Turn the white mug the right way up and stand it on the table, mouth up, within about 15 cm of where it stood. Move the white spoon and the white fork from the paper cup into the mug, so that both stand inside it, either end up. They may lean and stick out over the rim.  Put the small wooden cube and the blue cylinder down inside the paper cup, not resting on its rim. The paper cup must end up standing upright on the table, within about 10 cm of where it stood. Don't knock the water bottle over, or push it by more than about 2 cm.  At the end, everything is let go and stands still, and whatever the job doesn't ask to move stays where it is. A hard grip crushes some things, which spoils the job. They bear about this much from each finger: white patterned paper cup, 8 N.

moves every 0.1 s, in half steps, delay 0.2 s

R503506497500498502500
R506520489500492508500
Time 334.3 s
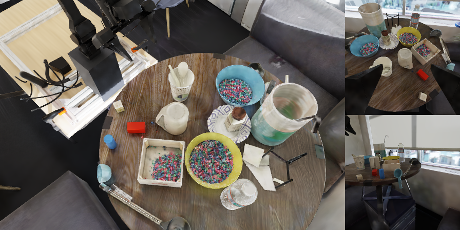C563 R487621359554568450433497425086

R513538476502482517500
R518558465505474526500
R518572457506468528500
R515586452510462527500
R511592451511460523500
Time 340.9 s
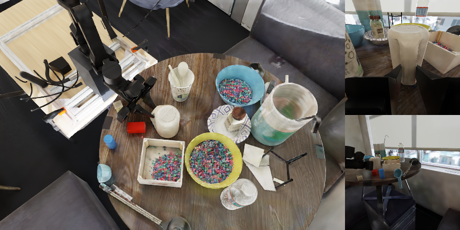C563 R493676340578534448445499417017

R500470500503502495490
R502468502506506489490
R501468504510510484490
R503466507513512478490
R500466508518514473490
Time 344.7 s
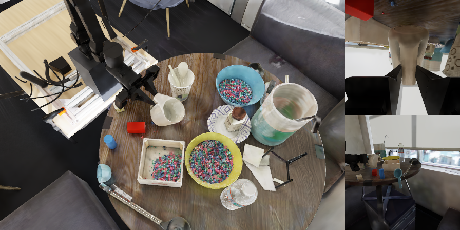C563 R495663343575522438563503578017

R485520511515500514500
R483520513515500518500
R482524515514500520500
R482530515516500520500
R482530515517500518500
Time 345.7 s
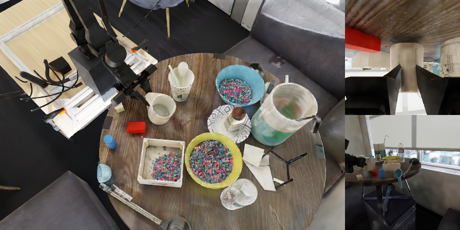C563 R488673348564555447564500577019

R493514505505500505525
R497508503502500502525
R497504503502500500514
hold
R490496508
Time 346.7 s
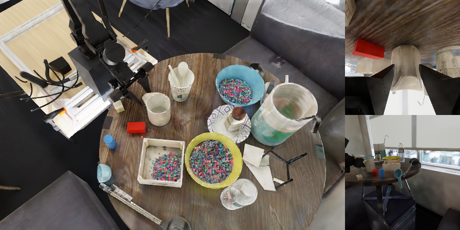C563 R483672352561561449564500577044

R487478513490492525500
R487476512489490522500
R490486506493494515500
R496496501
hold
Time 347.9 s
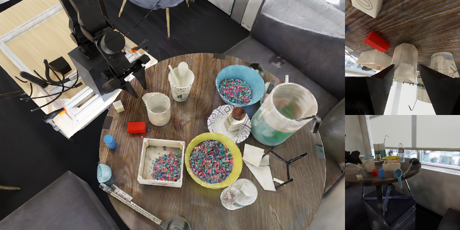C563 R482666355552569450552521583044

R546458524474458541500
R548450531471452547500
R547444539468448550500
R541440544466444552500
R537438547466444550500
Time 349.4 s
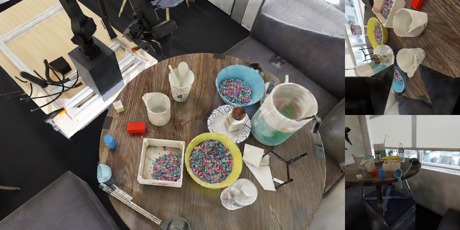C563 R500641373538579452451561562044

R518506504496484518500
R533512509493470533500
R544518516490456547500
R549526519488448555500
R551530521488446555500
R544530522489450549500
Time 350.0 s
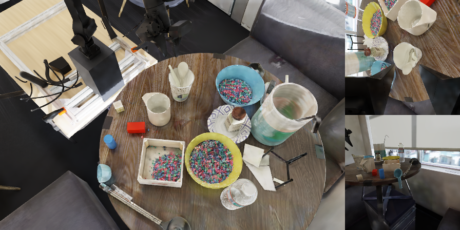C563 R508644376526586456420544539044

R536524520493458539500
R522516513496474526500
R507506504498490510500
hold
hold
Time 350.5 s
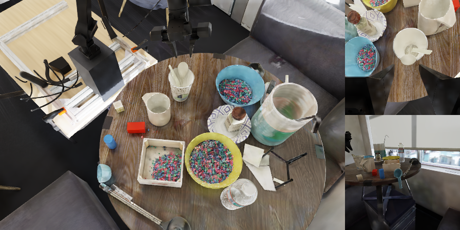C563 R516650380513590458402519510044

hold
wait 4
R501510496503502515500
R501520494506504528500
R500528492505504524500
R496530491502504517500
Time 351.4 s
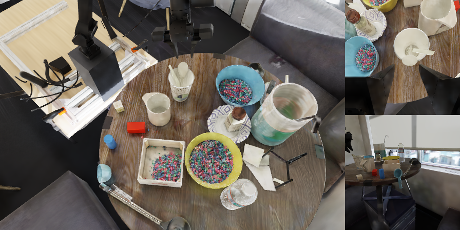C563 R516652379505591460401510512044

R503516495501502506500
R501516494
R500520490
R500518492500500500460
R500508498500500500460
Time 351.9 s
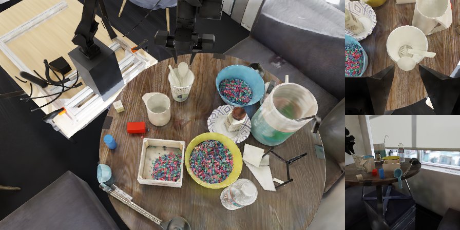C563 R515657377498592460401504514044

R500502502500500500469
R500502500502500500470
R500500500500500500470
R500500500500500500470
R500490502
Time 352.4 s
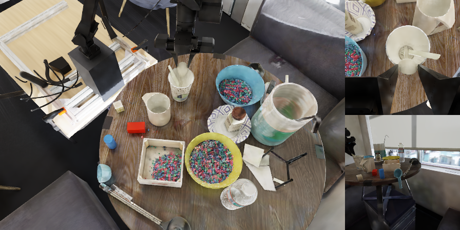C563 R515658376498592460401504514030

R500478500
R500472502
R498474502
R498476502502498498490
R498472502501498496490
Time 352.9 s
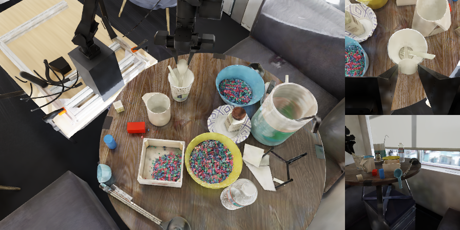C563 R515654376498592461401503514030

R494472501503498495490
R492470500503498495490
R494478499
R496478501501496494490
R494474501502496492490
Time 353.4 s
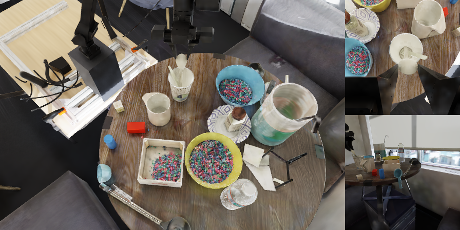C563 R514647377502593463401507513030

R492470500504496493490
R492472500504498493490
R492472500504498493490
R490472500504496493490
R496482499
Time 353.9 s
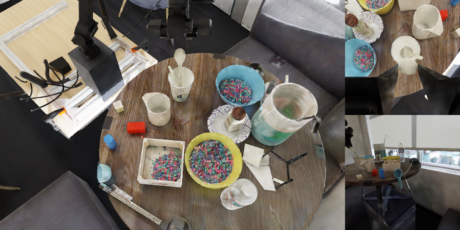C563 R512641377508593465401513511030

R496482499501498496490
R494476501501498494490
R490472500503498495490
R490470498504498493490
R492470500504496493490
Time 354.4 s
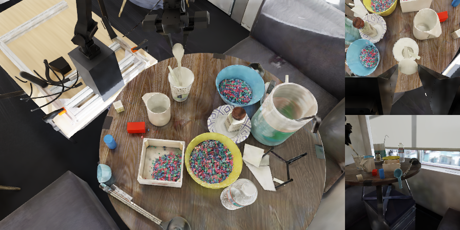C563 R510634376514594468402517509030

R492470500504496493490
R492470500504498493490
R492470500502498492490
R494482499
R498494500
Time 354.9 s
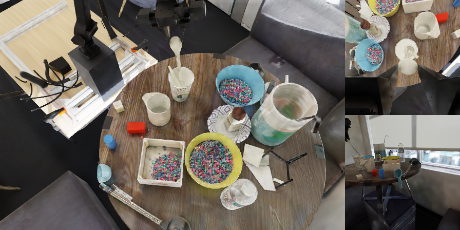C563 R509628376519594471403522507030

hold
hold
R486500470504518499490
R450504411512558492490
R413508366517590489490
R416506387514578491490
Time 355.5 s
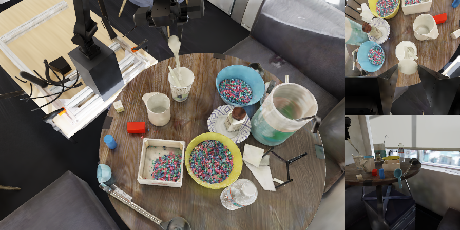C563 R502628365515594471409525532030

R458502450507536495490
R492500490502508498490
R504500501
hold
hold
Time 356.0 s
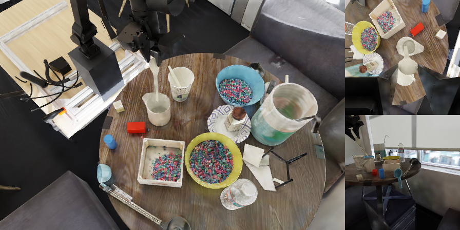C563 R494628355511595472420525555030

hold
R498510498
R498522498
R499528496
R500524498
R498526498
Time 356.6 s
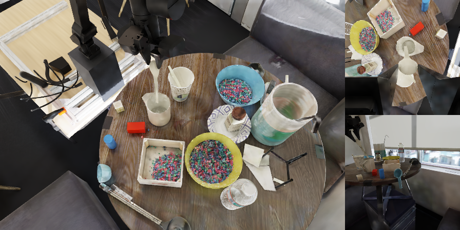C563 R494632354510595472421525556030

R499526496
R500520498
R500520498
R499524496
R498518498
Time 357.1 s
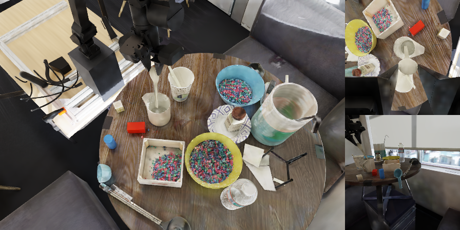C563 R493638354510595472421525556030

R498516498
R500522498
R501530496
R499528496
R499528496
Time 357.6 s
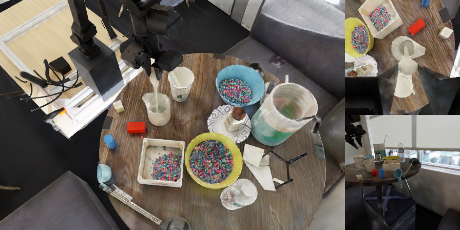C563 R493645353510595472421525556030

R500526498
R498528498
R499528496
R499528496
R499526496
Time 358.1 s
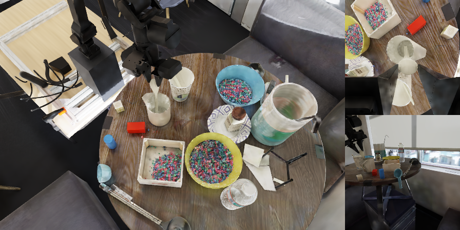C563 R492652352510595472421525556030

R500516498500500500524
R502504500500498500524
R500498502500500500523
hold
R498488502
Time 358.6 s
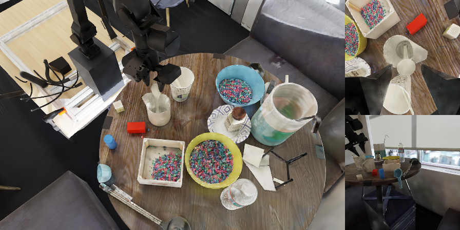C563 R492654352510595472421525555055

R499476504
R499468504
R497470503
R497470503
R499472504
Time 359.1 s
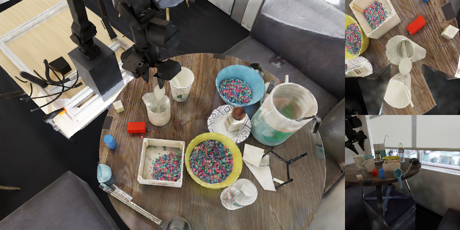C563 R492649352510595472421525555054

R492476510496488499472
R484480515492478500472
R482486517491472502486
R482484515492472500508
R490490510490454510500
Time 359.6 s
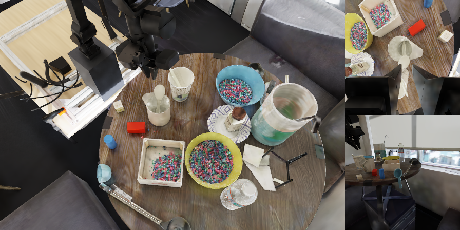C563 R489643355514594469414527542027

R495498503487434522500
R500500500484426527500
R500500502484426527500
R500502502490456516500
R500500500497486505500
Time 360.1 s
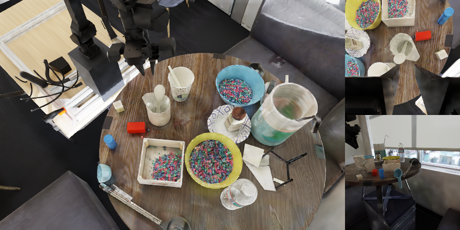C563 R488642356516594469402513488025

hold
hold
hold
R505502503498494500500
R514508511493480496500
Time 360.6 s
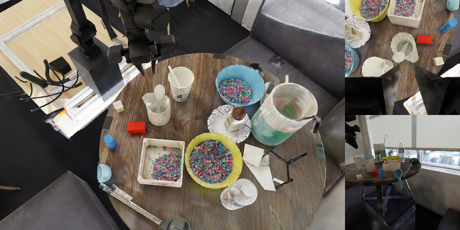C563 R488642357516594469402512485025

R527514524485460495500
R539520537477444491500
R543524548471434492500
R541524556465430490500
R533522556463434490500
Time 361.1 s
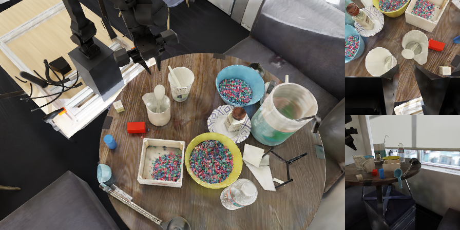C563 R495647363533588465414512450025

R525520553465442490500
R517516545473454492500
R510508529483472494500
R503502513492488498500
R499502504
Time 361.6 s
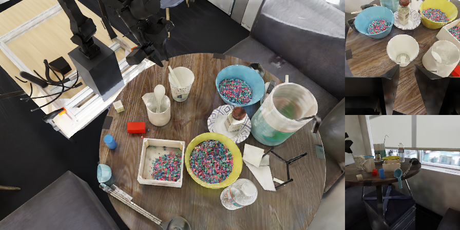C563 R500651375556575465447500415025

hold
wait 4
R507508495
R516516491502500502500
R519524490
R519522490501500504500
